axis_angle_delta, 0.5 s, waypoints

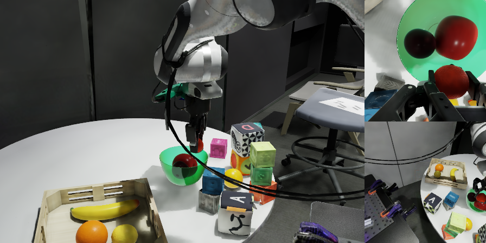R 531 -386 124, 0 0 -100, 1 -100 0, 45. Camera 234 547 570, 32 -88 -35, -94 -34 0

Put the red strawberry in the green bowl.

position: 0.2 -0.2 -2.0; rotation: -0.19 0.51 0.84 0.2; gripper: 0.4
